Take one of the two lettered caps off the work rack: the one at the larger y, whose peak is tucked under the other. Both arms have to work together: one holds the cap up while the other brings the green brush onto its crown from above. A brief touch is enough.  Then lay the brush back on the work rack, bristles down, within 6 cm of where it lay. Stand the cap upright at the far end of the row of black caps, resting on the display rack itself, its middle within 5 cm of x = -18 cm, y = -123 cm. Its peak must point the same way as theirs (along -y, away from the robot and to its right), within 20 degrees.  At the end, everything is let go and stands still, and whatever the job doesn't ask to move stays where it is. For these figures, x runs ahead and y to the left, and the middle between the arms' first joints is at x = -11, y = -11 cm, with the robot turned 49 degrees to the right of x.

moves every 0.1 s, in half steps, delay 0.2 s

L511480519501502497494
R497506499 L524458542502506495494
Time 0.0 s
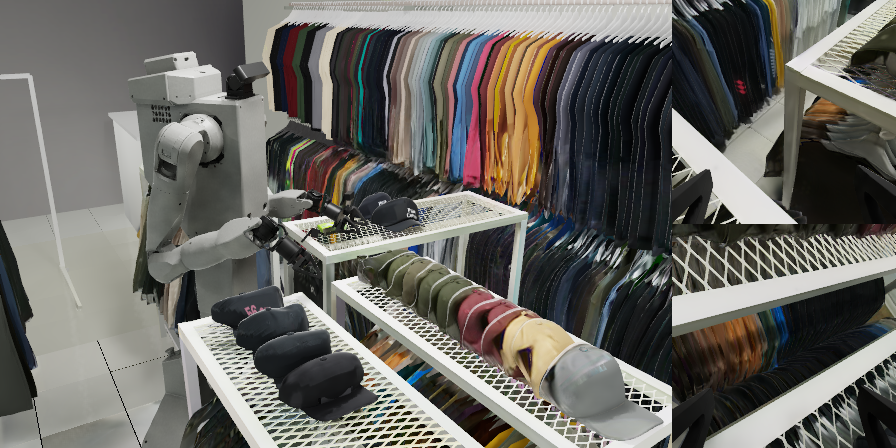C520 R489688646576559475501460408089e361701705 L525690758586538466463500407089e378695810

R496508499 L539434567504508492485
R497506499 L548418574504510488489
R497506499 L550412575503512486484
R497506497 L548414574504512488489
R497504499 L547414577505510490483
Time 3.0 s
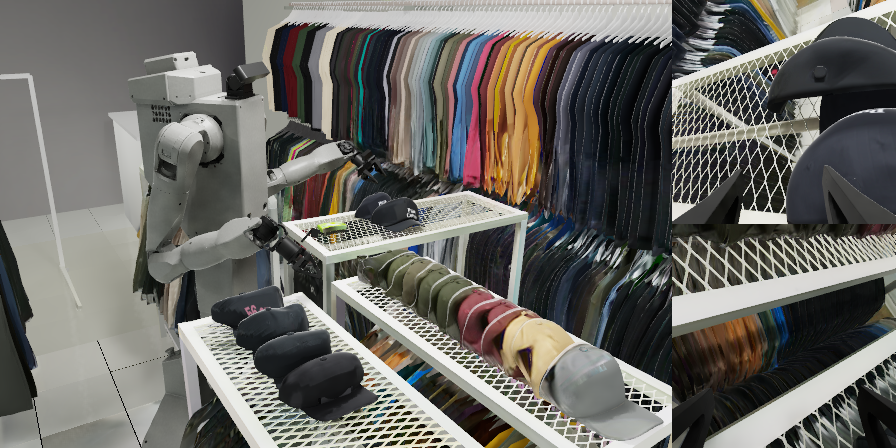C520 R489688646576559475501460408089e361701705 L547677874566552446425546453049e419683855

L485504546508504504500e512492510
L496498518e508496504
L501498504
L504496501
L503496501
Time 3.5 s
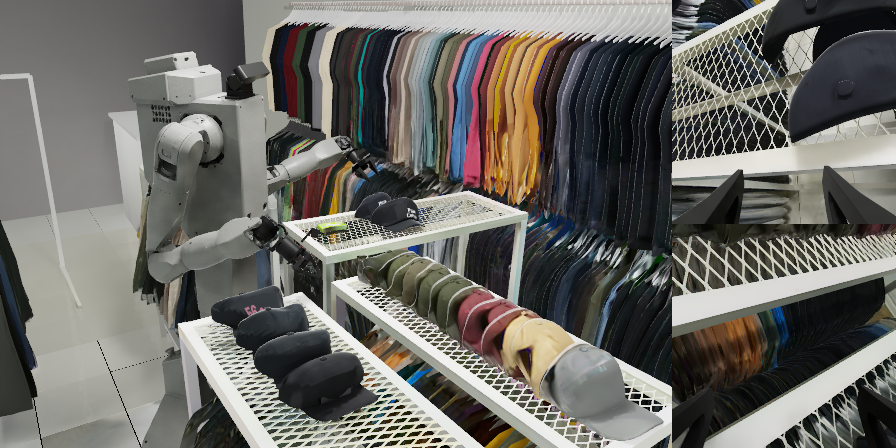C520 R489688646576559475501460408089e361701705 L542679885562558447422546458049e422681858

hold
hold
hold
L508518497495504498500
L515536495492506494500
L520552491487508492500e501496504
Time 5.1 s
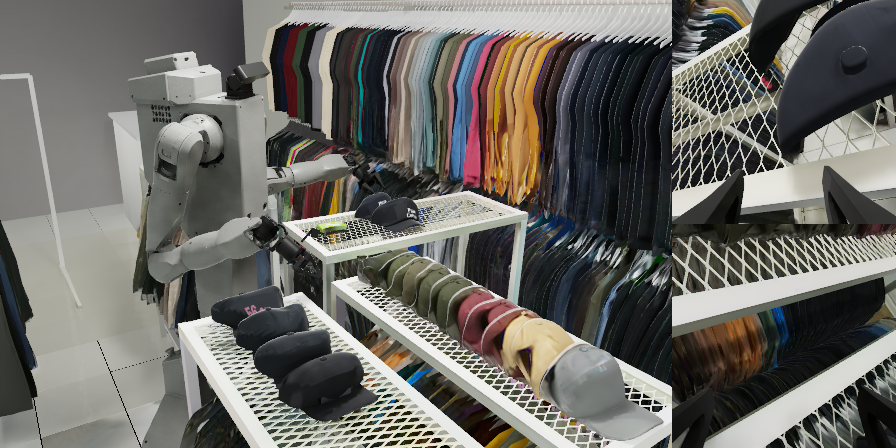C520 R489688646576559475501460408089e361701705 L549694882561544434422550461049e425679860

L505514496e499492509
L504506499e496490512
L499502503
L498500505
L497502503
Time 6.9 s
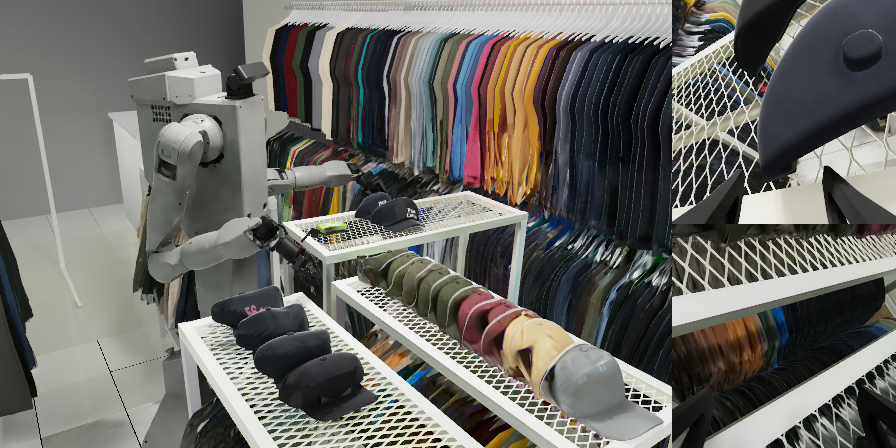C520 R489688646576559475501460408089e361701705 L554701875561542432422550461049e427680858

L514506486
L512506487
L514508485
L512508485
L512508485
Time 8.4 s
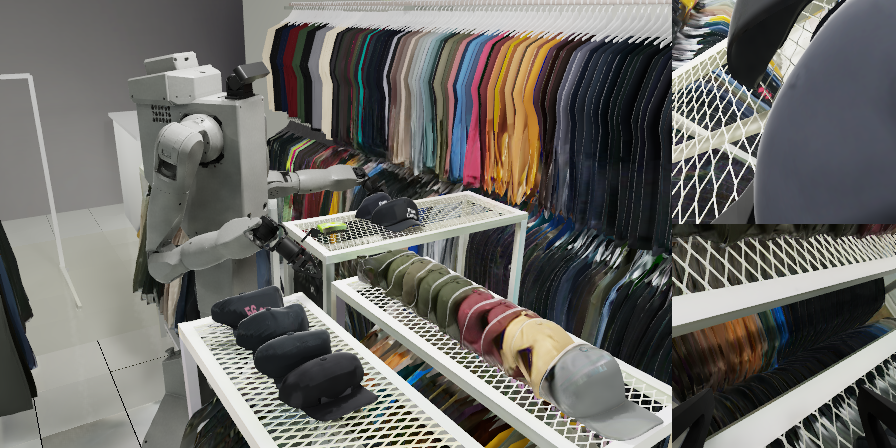C520 R489688646576559475501460408089e361701705 L560704869561540432423550461021e431682856

hold
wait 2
L487494522
L474486545
L469484566
L468486577502496499480
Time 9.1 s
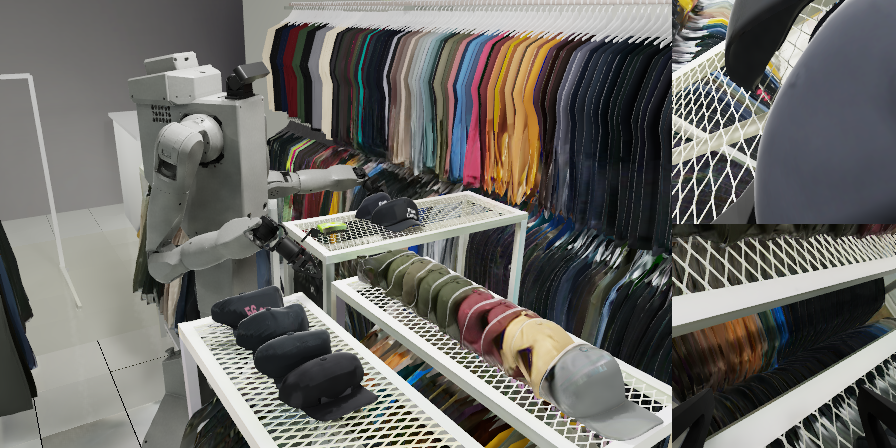C520 R489688646576559475501460408089e361701705 L559704870560540430422550462021e431681856

L481492549502498499482
L482476545497496499482
L481458554497496497482
L490418550494488494490
L503390533490484491490
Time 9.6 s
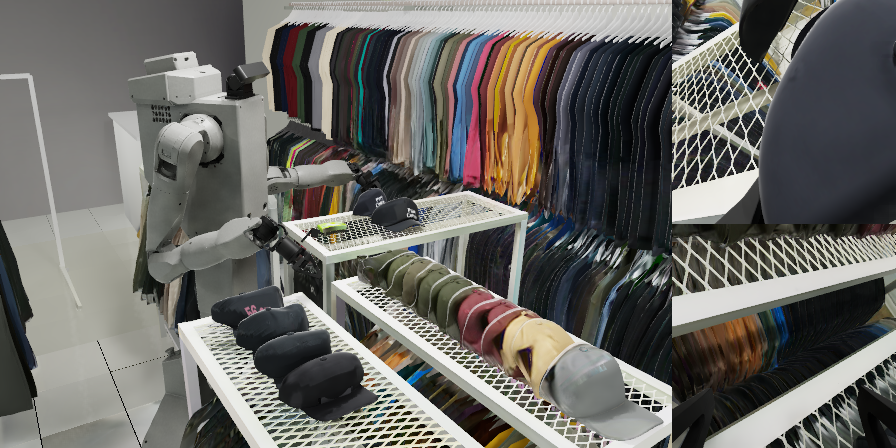C520 R489688646576559475501460408089e361701705 L551700885560540431422549460018e429678861

L517380494487488488490e483494511
L525386474487490488490e491498503
L531398455489494487490
L535402445488496485490
L524436462490498491490
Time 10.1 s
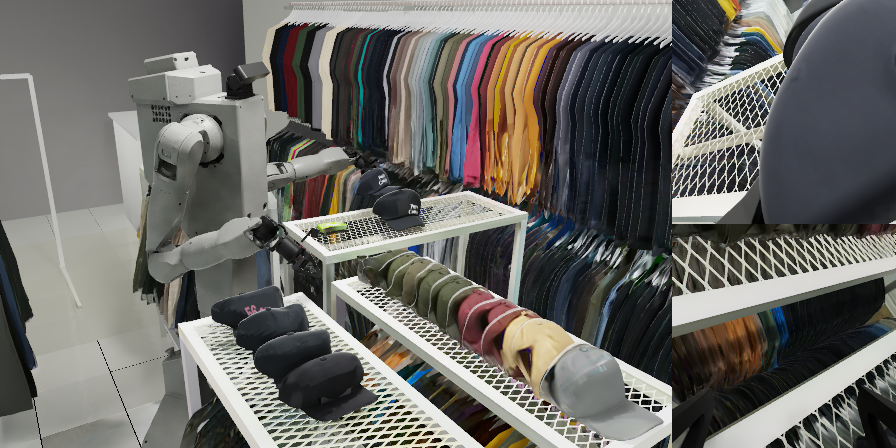C520 R489688646576559475501460408089e361701705 L555675885569531435430551450018e427676863

L508472487494500496490
L499492504
L500494506
L499492504
L499490503
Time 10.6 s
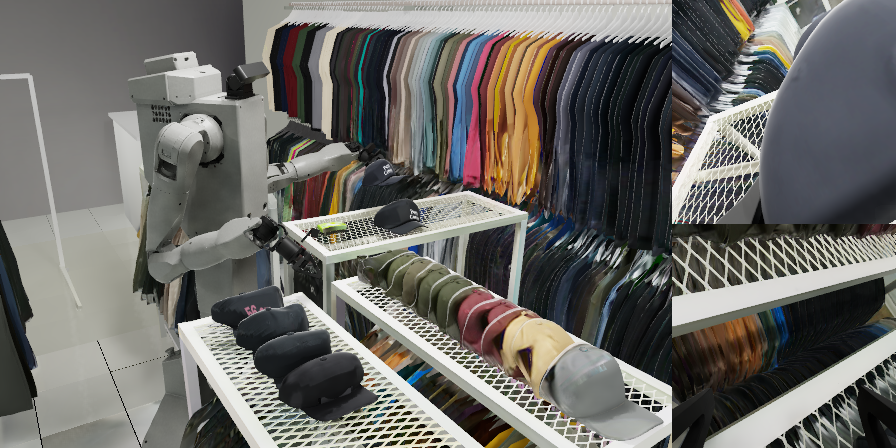C520 R489688646576559475501460408089e361701705 L558668880570526434432552448018e429677862

L499492503
hold
hold
hold
L503500497e500500500
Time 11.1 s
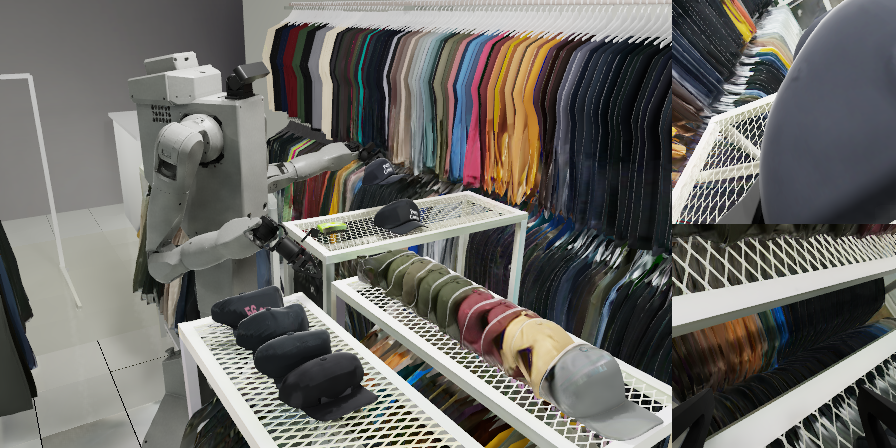C520 R489688646576559475501460408089e361701705 L558667880571525434433552447018e429677862

L514500485498498501490e501502497
L527498469496496499490e504504494
L539500448494496500490e507508491
L550500433491494499490e510510488
L560496419491492499490e514512485
L564496407491490499490e517512481
L567496395491488499490e518514479
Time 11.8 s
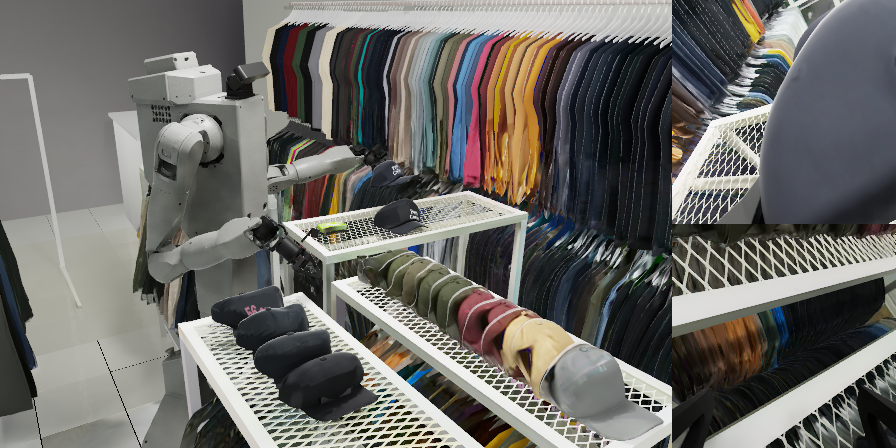C520 R489688646576559475501460408089e361701705 L569668867575521437436548440018e430679859

L564498383489488500490e519516476
L560500372489486500490e518516474
L558498366491484499490e520516474
L549498359494484500490e522514473
L542500355494484502490e522514473
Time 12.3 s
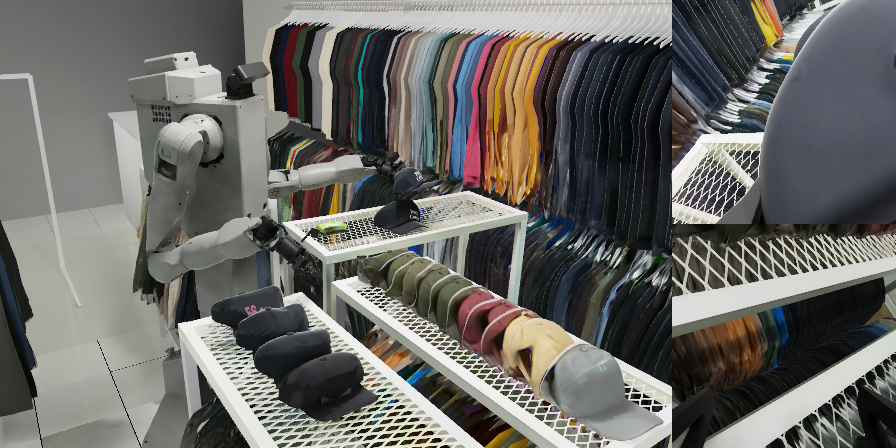C520 R489688646576559475501460408089e361701705 L583670841582517445444542428018e433682855

L530498353496484499490e522514473
L517496352497484499490e522514471
L503494354500484500490e520514472
L492490358502484499490e520514472
L481486364505484496490e520512472
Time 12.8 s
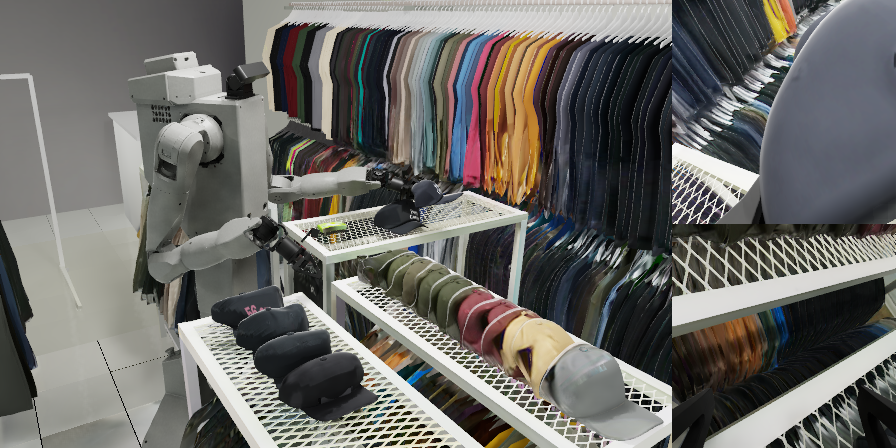C520 R489688646576559475501460408089e361701705 L591673805590518459456537418018e438686848

L469482373507484495490e518512472
L460480383507484495490e517510475
L453476393506486494490e517510475
L449470404507488491490e515508478
L446468415507488491490e514506480
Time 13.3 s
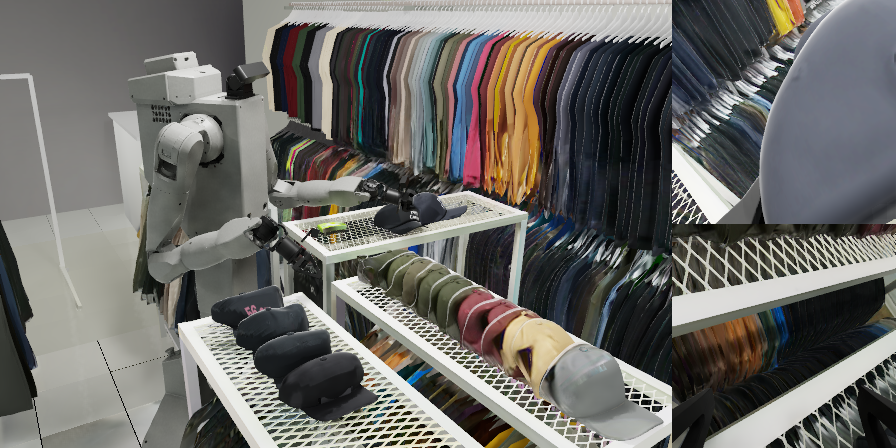C520 R489688646576559475501460408089e361701705 L582674770595520477470543415018e441689841

L446466426507490491490e514506480
L447466436507492491490e513506483
L450466450507492491490e512504485
L457468458507494491490e510502488
L465472468506494492490e509502488
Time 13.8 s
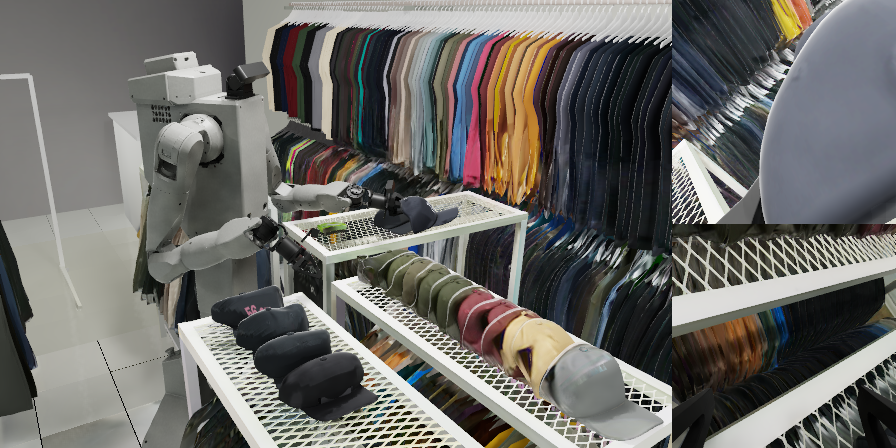C520 R489688646576559475501460408089e361701705 L568669754598516487480550416018e443690837

L475476479504496494490e507502491
L487480488e506500494
L496484495e506500498
L501490497
L502492499
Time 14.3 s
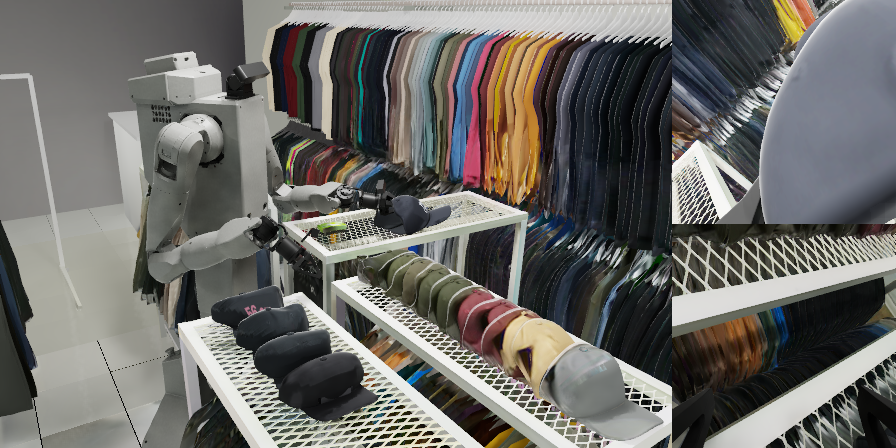C520 R489688646576559475501460408089e361701705 L561666748599514490484554417018e444691835

L501492497
L501492497
L501492497
L502494499
hold
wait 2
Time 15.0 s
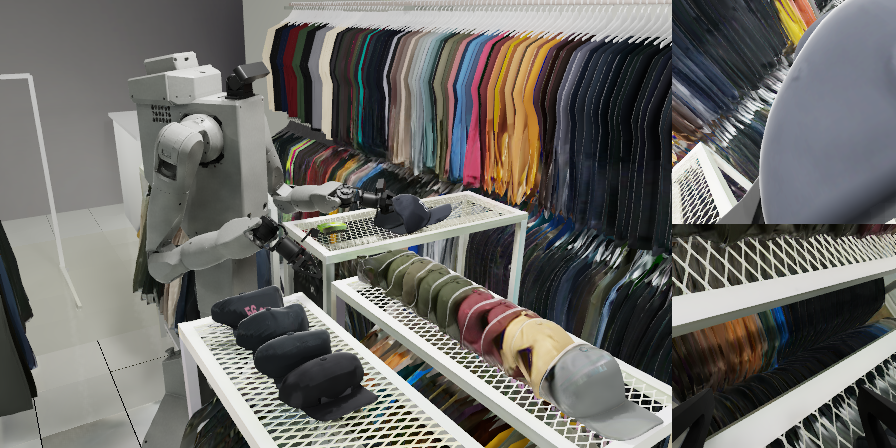C520 R489688646576559475501460408089e361701705 L562665748599513491485554417018e445691835

R504498501e501500497
R517494507497498497500e506502494
R536486517495496491500e511504490
R554482525493494486500e517506483
R569474533489492483500e523508475
R579468542489492481500e529508468
R587462552488490479500e534508464
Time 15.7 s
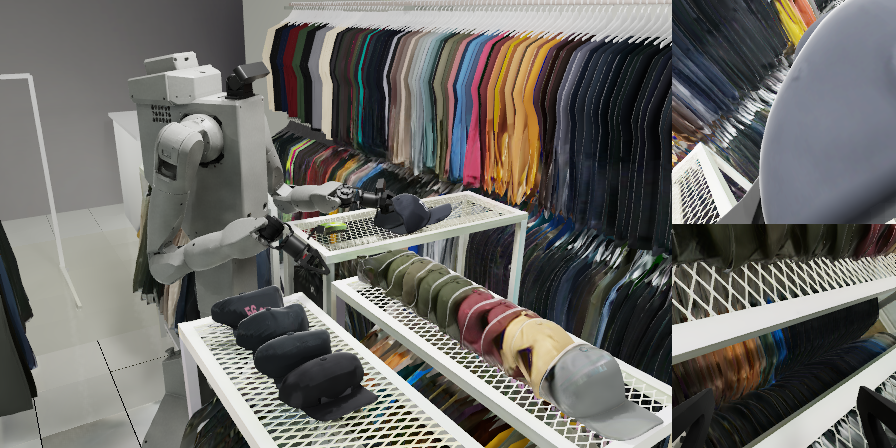C520 R496685650581553474500457410089e363702704 L562665748599513491485554417018e445691835

R589456559487490475500e537508461
R587454566486492473500e538508459
R583456577488492472500e540506456
R578456581488492472500e541504454
R569460581488492472500e542504451
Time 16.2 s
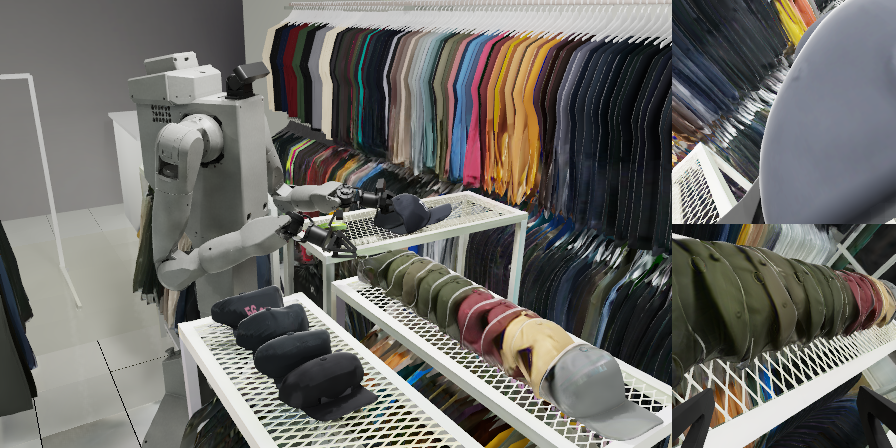C520 R517675666592531475495448415089e371704695 L562665748599513491485554417018e445691835

R559464583490494472500e541502449
R550472580492496473500e541500449
R538480578494496477500e539498450
R529486570493498479500e540496452
R520492563493500479500e536494453
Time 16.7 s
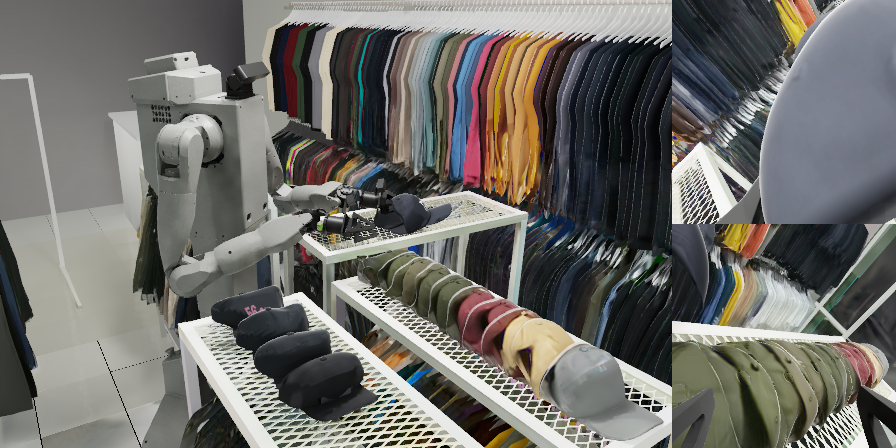C520 R533665690598503478483444419089e381704684 L562665748599513491485554417018e445691835

R515500554496500482500e535494456
R510508545496502484500e530494459
R504508535495502487500e527492463
R502512529497502491500e522494467
R500510517497502492500e518494472
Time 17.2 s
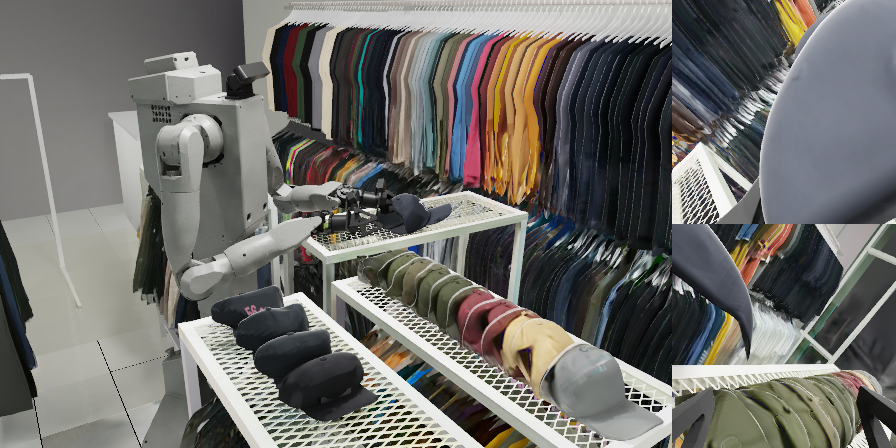C520 R535665704597488477474445421089e388703675 L562665748599513491485554417018e445691835

R500508513498502494500e514496480
R500506506e508496487
R501504502e504498492
hold
hold
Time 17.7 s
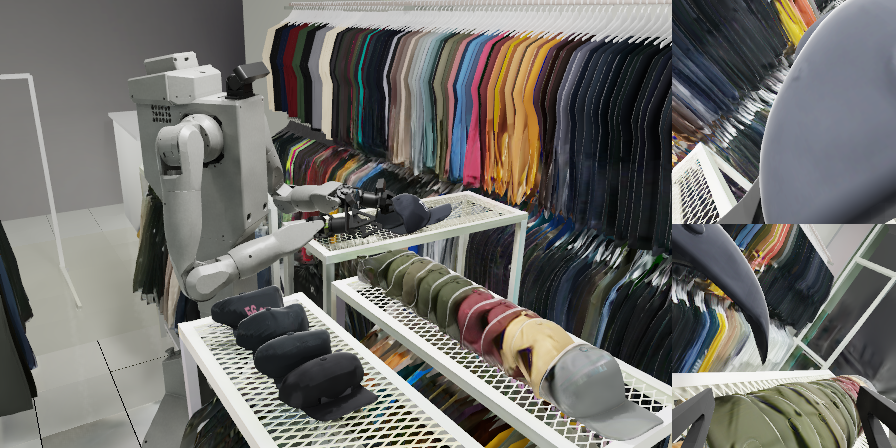C520 R535666708595483475470445422089e392702670 L562665748599513491485554417018e445691835

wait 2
R525498506498500501476
R548496510498502501476
R564490511498502501469
R560482513498502501483
R538488505498502501491
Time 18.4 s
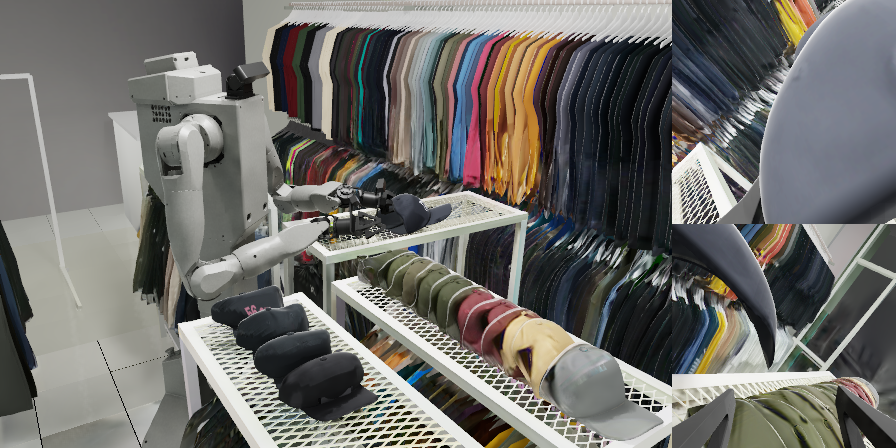C520 R540667709595483475470444423059e396701670 L562665748599513491485554417018e445691835

R531492497
R531494493
R531498493
R518498498
R515490499502500499496
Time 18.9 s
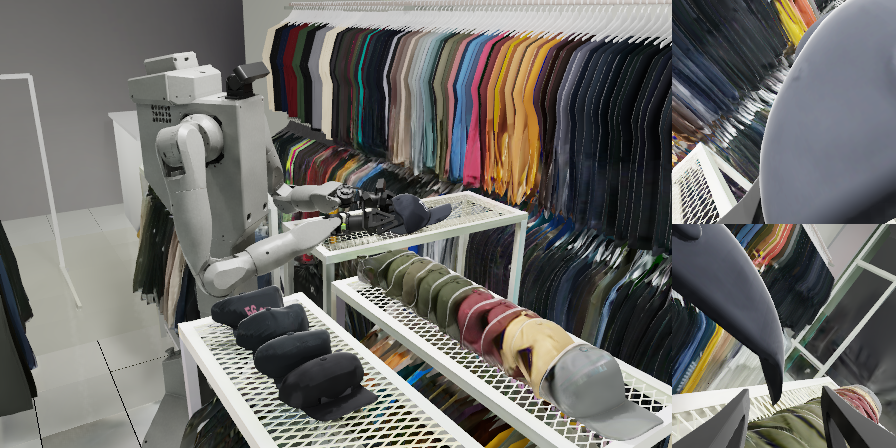C520 R551666709595483474470442424045e406700673 L562665748599513491485554417018e445691835

R516494498
R516496498
R516496498
R516496498
R516494498
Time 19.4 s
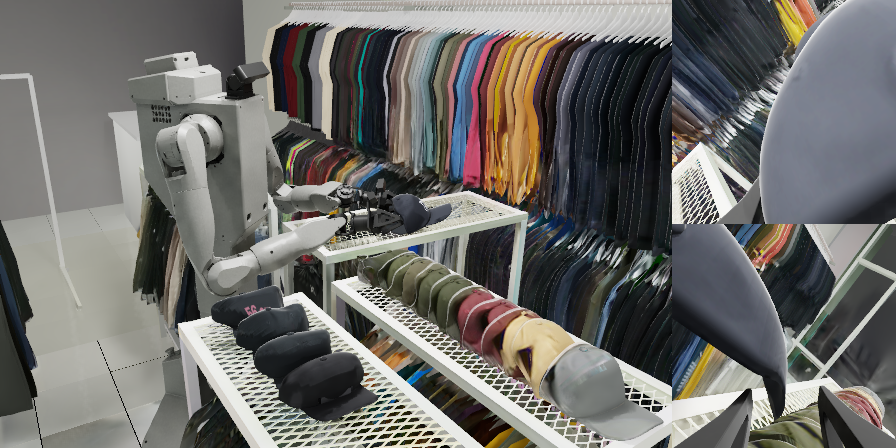C520 R554665708595483474469443424041e409699674 L562665748599513491485554417018e445691835

R512494498
R506496500500500500460
R503500501500500500460
R501502502501500502475
R500498500500500500494
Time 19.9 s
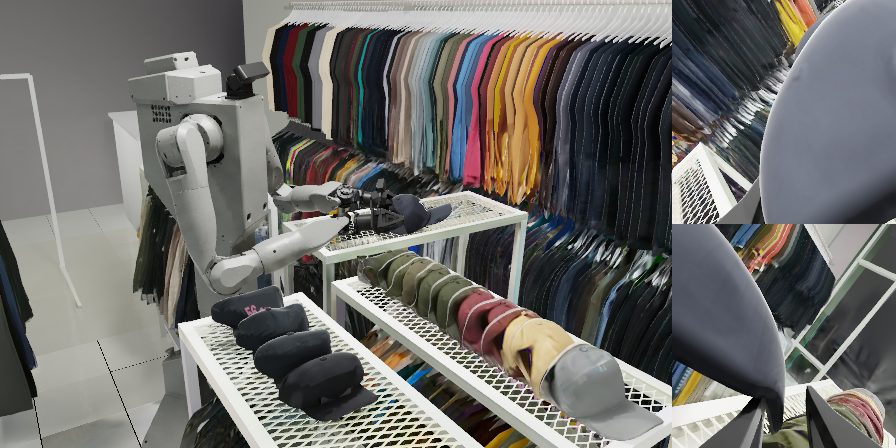C520 R556664708595483475470442424016e411699674 L562664748599513491485554417018e445691835

R500498500502500499495
R500498500502500499495
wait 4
R500498500500500500519
R500498500500500500519
R500498500500500500515
hold
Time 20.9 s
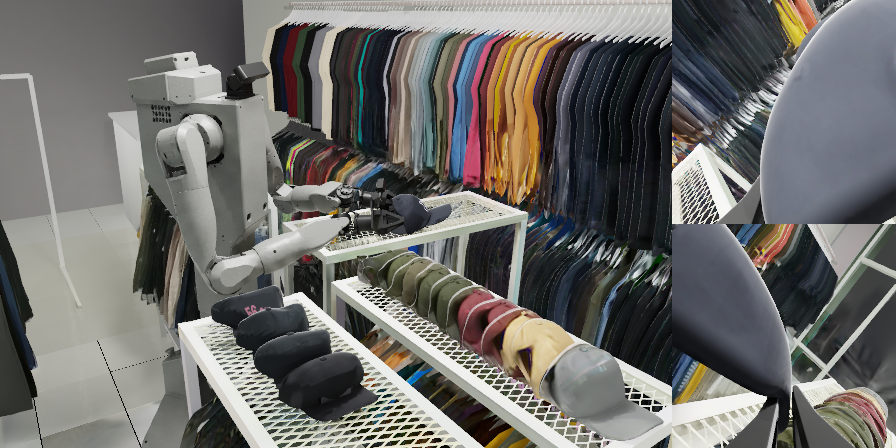C520 R556664707595484474470443424022e411699674 L562664748599512491485554417018e445691835

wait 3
R505502496498500501505
R511502494498500501505
R509502495
R511506494
R513506493
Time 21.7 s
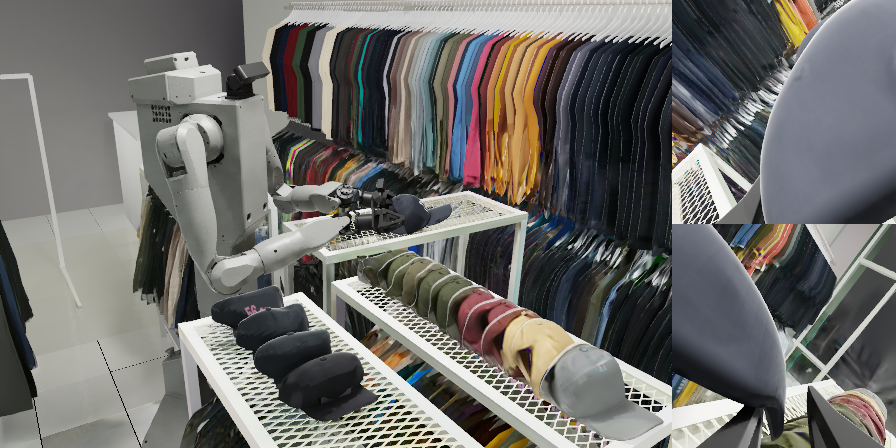C520 R557664707595483475470443424027e411699674 L562664748599512491485554417018e445691835

R511506494
R505502496500500500473
R502502499502500499473
R502504499500500500487
R499502498500500500493
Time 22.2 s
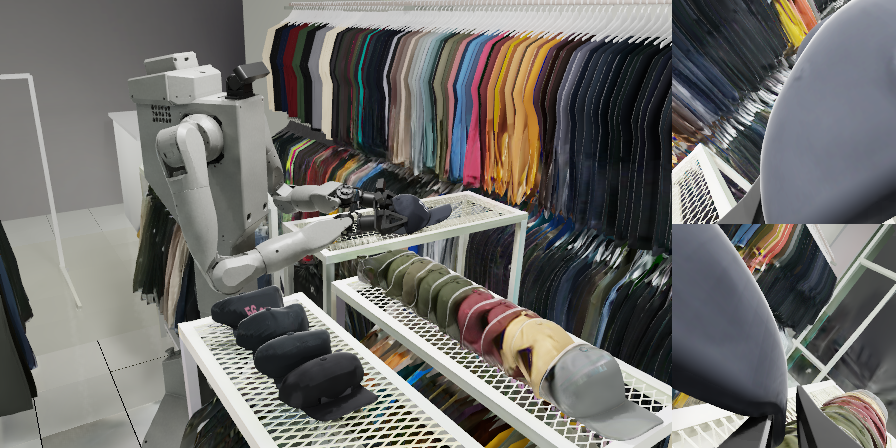C520 R559665707595484475470442424008e412698674 L561664748599512490485554417018e445691835

R499502498500500500493
R501502497500500500493
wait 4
L500500500499500498528
L500500500499500498528
L500500500500500500523
L499500498500500500505
hold
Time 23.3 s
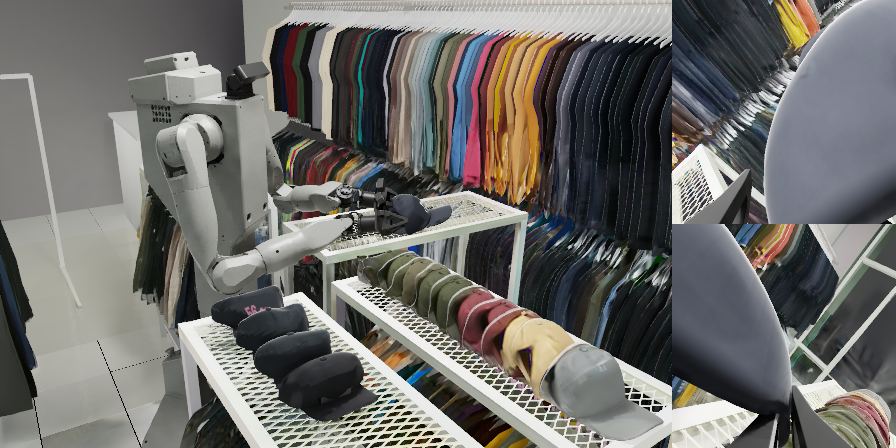C520 R559665706596484475470443424007e413698674 L562664748599512491486554417042e445691835

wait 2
L471498502
L443494506
L430498525500502506506
L438504546502504512506
L457502545503504509500
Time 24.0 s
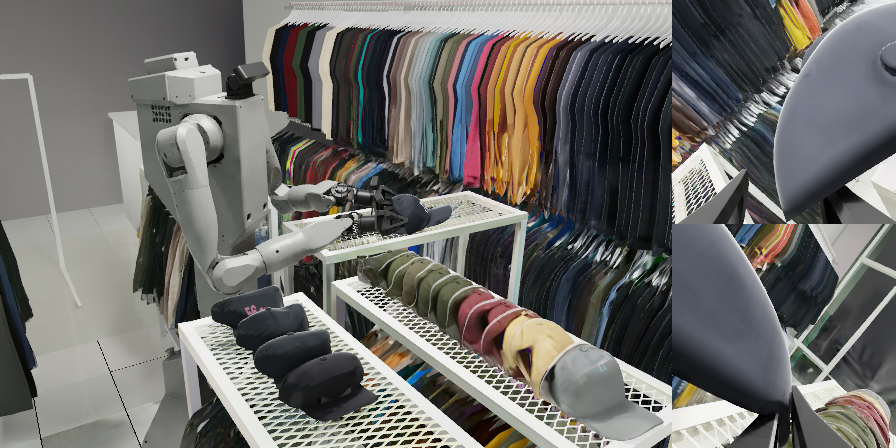C520 R559665706595484475470443424007e413698674 L555662749599511490486553417045e441691838

L478508550505506513500
L490516561504510522500
L495510570506506521500e498442584
L507524555509510524500e518436581
L524538542508514533500
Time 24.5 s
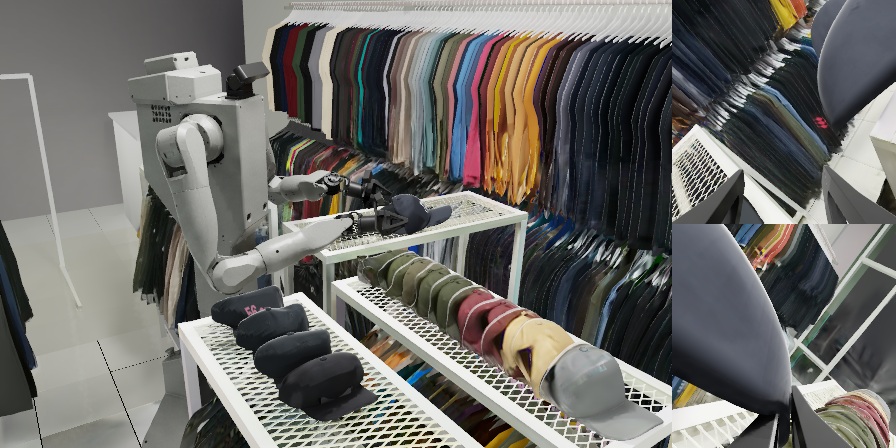C520 R559665706595484475470443424007e413698674 L549662762596524486476551418049e434684851

L544536546510512533500
L548540534508512533500e566424555
L550540527508514533500e580412556
L558536530508514535500e585402553
L565534538510514535500e588400545
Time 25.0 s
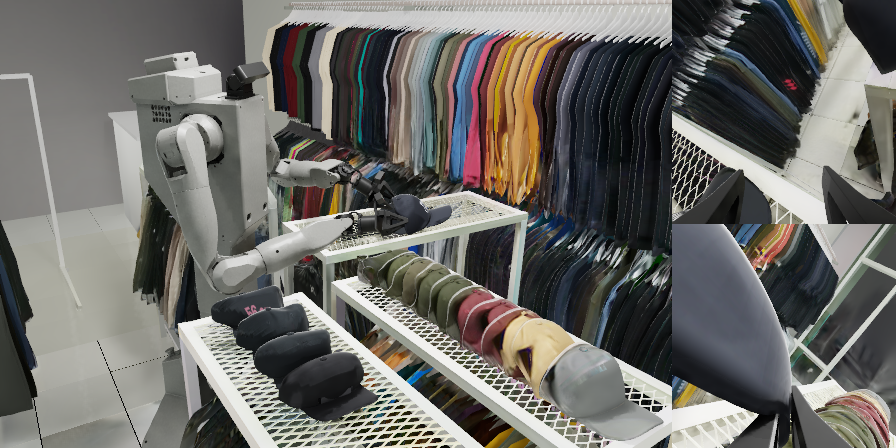C520 R559665706595484475470443424007e413698674 L555674771581553476450543425049e445668866

L565530538510514535500e585400535
L565526540510512533500
L565526538508512535500e581410513
L567530538507512538500e586412503
L570536541507516544500e592408495
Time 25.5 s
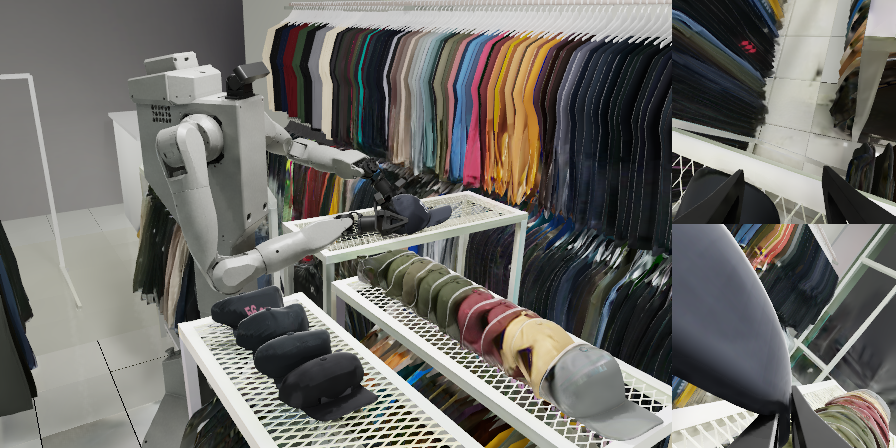C520 R559665706595484475470443424007e413698674 L566683777562573472432532434049e460651873

L578536546508516546500e597410486
L582536551509516548500e601412479
L581536554509516548500e599416473
L574528552509512542500e587422477
L573524555509512542496e584428474
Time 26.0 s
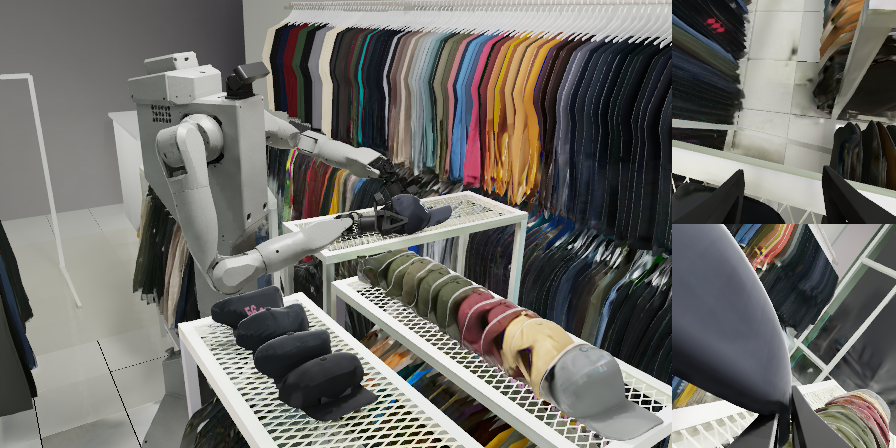C520 R559665706595484475470443424007e413698674 L571690778546583469423521440049e470643872

L571520555508510540500e579434472
L568516554506510536500e575438471
L563510552507508531500e568444471
L559506547506506530500e562450471
L553502542505506526500e556456473
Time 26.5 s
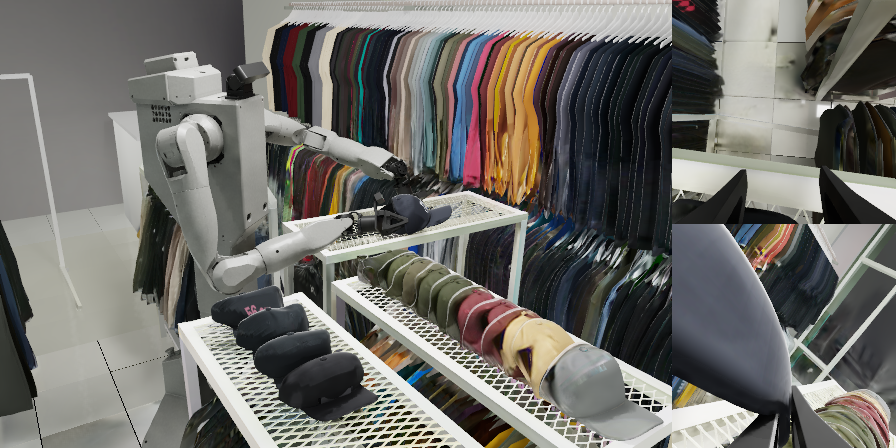C520 R559665706595484475470443424007e413698674 L576695781532590469417510445045e478637869

L551500535504506522500e550462474
L544496527502504516500e544468476
L535492515501504510500e532476482
L525486506e519484489
L516482498
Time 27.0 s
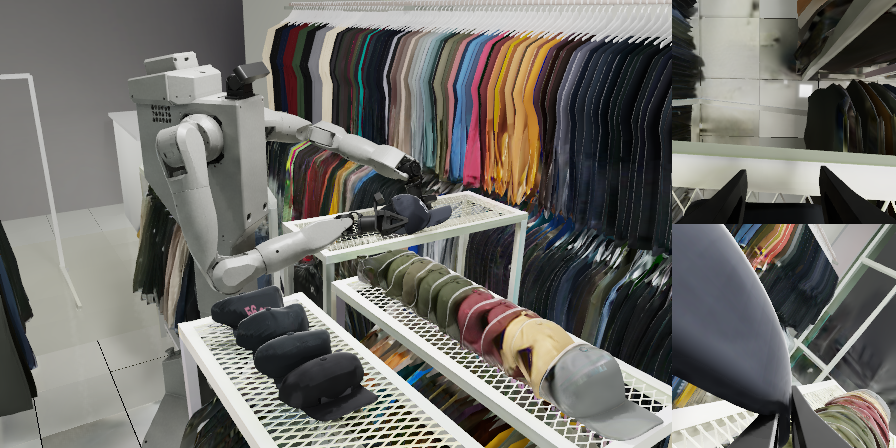C520 R559665706595484475470443424007e413698674 L583699788516595472415499448045e485632866

L505490496
hold
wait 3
L496526501497502499500
L492552503495506498500
L488548502
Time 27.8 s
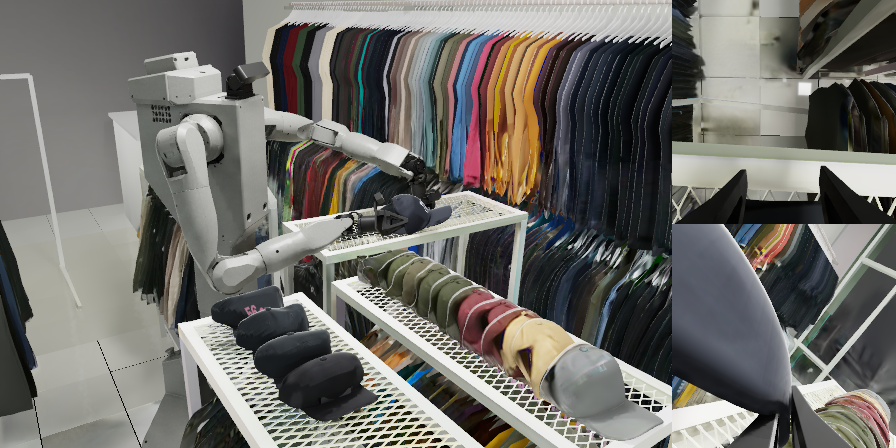C520 R559665706595484475470443424007e413698674 L585697788518594471414500448045e487630865

L486546509501504502500
L491538510497504499500
L496524508
L490516519e495488510
L487506524e493480515
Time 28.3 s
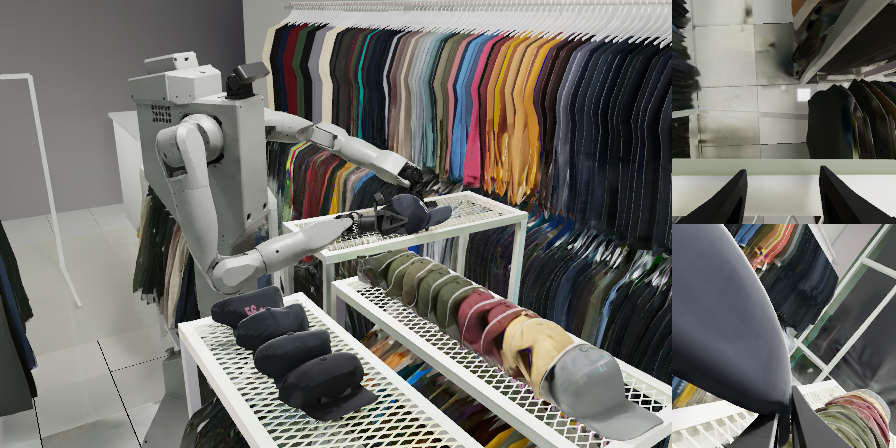C520 R559665706595484475470443424007e413698674 L583706788518593467412500453045e486632866

L487498530
L491498529
L490500520
L489504517
L489504517
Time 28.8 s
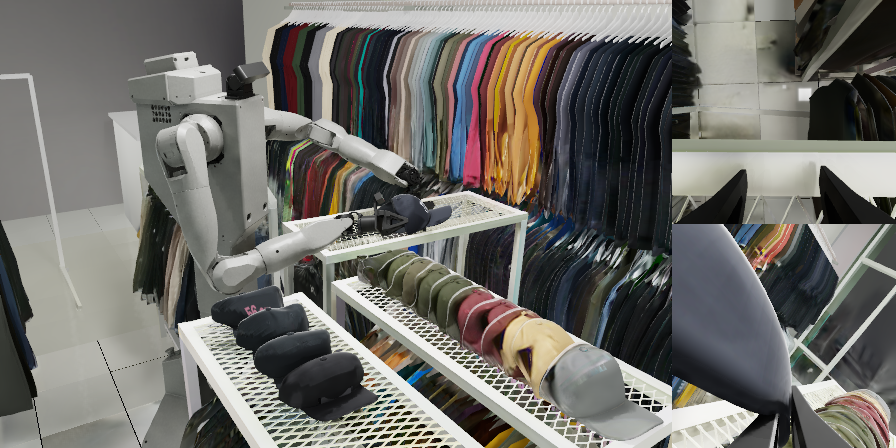C520 R559665706595484475470443424007e413698674 L581707793518593467412500452045e484630869

L488504519
L489506517
L492506513
L494506506
L496506506
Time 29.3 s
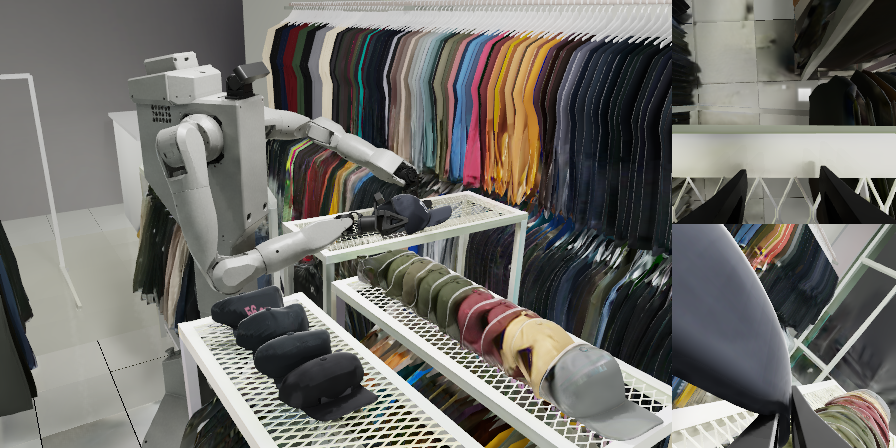C520 R559665706595484475470443424007e413698674 L580707795518593467412500453045e482629870

L496506506
L496506506
L495506504
L497504503
L497504503
L496504501
L496504501
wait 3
L502476487501502502500
L504450471503504501500
L491416463503514497500
L480386456501524491500
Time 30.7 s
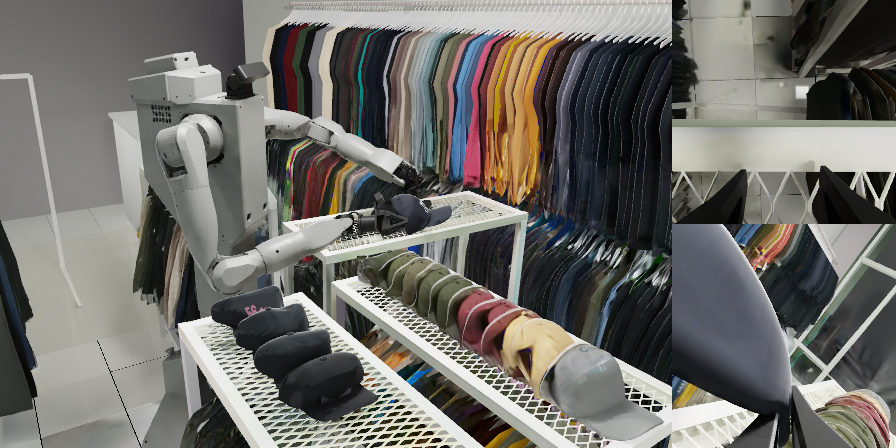C520 R559665706595484475470443424007e413698674 L578707795516594468412498452045e482628871

L465398468503530490508
L459426491507530489508
L465454498506524492505
L456468495504526494505
L449466493504530492505
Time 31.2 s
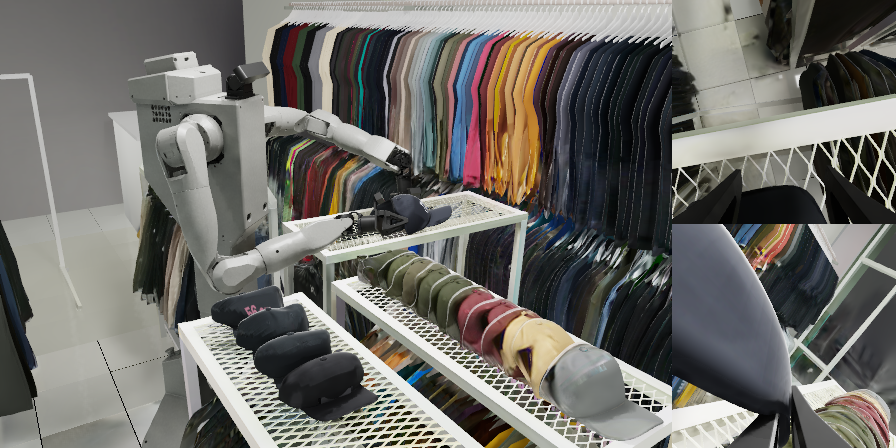C520 R559665706595484475470443424007e413698674 L566691789510595471404502473052e480621875

L462466490502524493500
L463468498504524492506
L454468497506530492505
L459470491502526495500
L461468493504524492505
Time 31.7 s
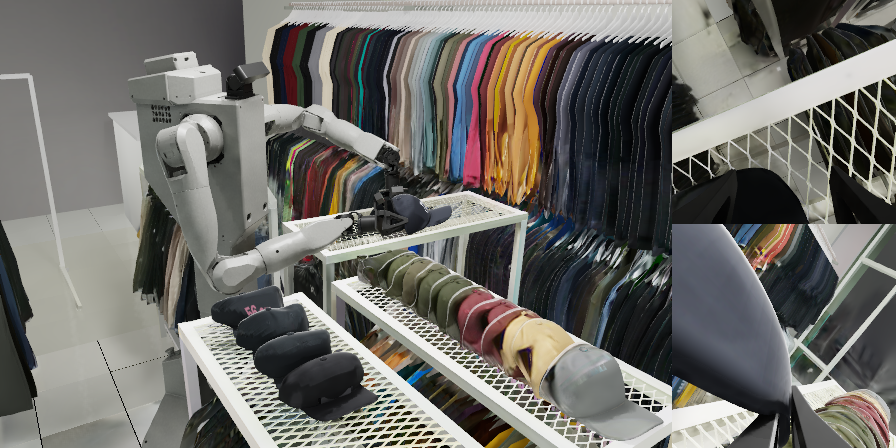C520 R559665706595484475470443424007e413698674 L554688789505596474400504493059e476617879

L454468495506530492505
L457472492502526495500
L463472496504524492505
L453472498506530492505
L460474495502526495500
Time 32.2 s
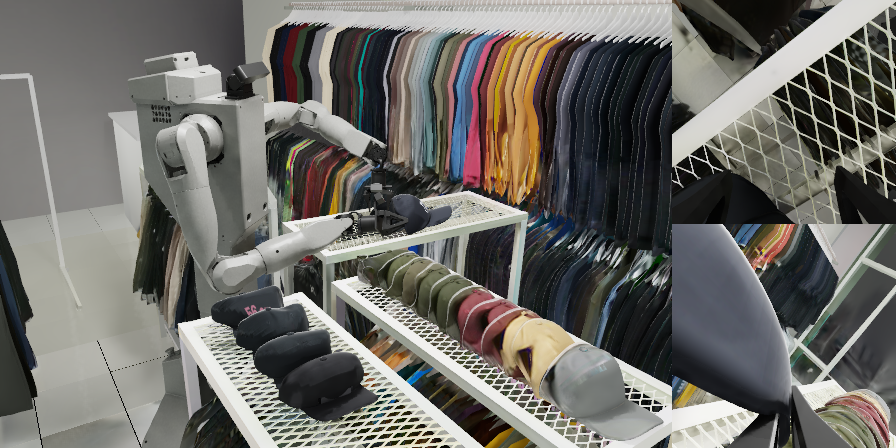C520 R559665706595484475470443424007e413698674 L540685788501597478401505516065e471613882

L462482501504526494500
L457488509507532491500
L438490510506540494505
L441492513507540495505
L442496516509538495500
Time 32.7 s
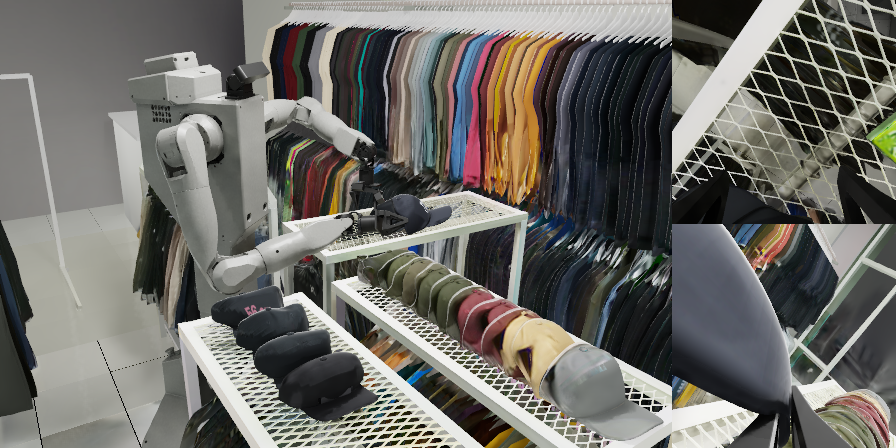C520 R559665706595484475470443424007e413698674 L524683789499599484410506544070e465609886

L441498515508538493500
L439498513507538495500
L440498515509538495500
L446498515509536495506
L453498511505530496506
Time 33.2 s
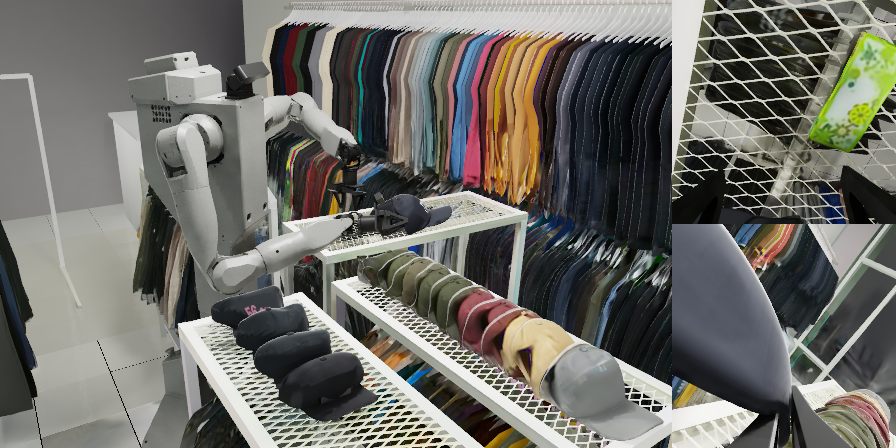C520 R559665706595484475470443424007e413698674 L508684794498600493429504571072e458605890

L464496506503524497500
L484494504503516497500
L490494501501514496500
L489494500501514496500
L486496503501514497500
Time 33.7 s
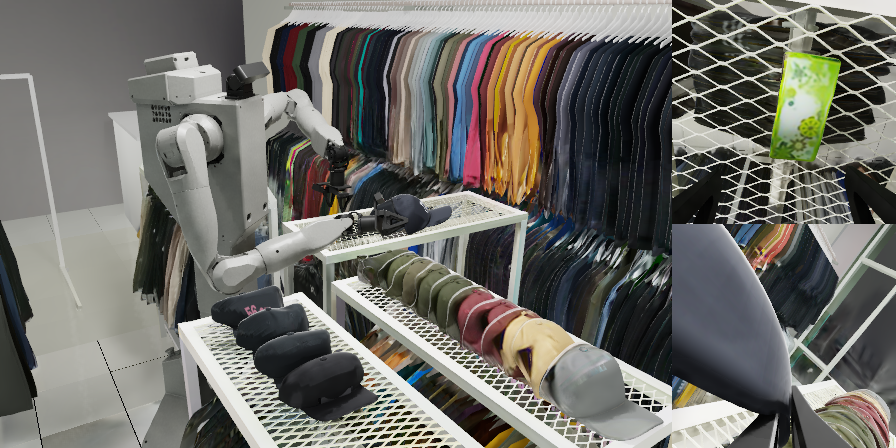C520 R559665706595484475470443424007e413698674 L499685796498600497442501582077e454602891

L489494500501512497500
L492494501501510497500
L492494501501512497500
L492494501501512497500
L494494500501510496500
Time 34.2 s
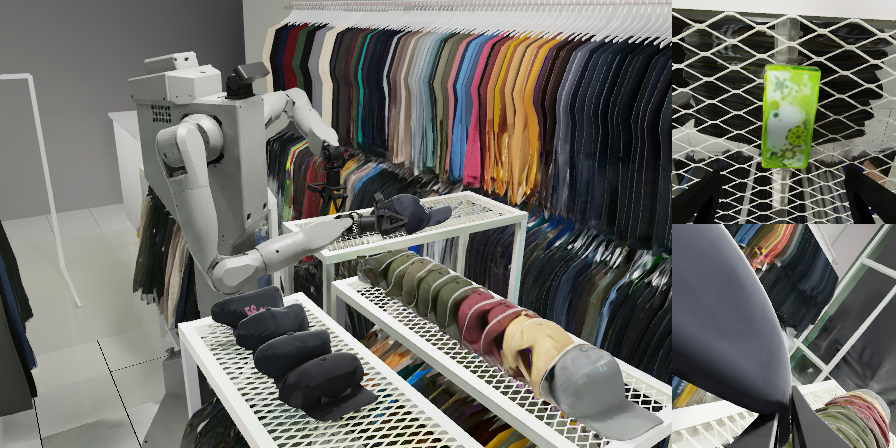C520 R559665706595484475470443424007e413698674 L495685797498600499450500586077e452601892

L500494500501506496500
L504494499
L507494495
L509494495
L509494495
